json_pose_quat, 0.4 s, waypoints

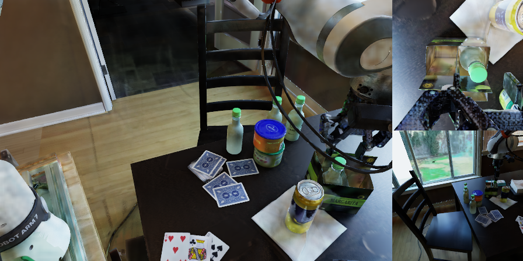R 649 -221 189, -1 1 -100, -75 66 1, 58. Camera 172 -406 623, 37 66 -66, 85 -52 -4
{"arm": {"position": [0.649, -0.221, 0.189], "rotation": [0.002, 0.415, -0.910, -0.004], "gripper": 0.058}}

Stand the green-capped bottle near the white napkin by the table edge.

{"arm": {"position": [0.649, -0.220, 0.152], "rotation": [0.002, 0.414, -0.910, -0.003]}}
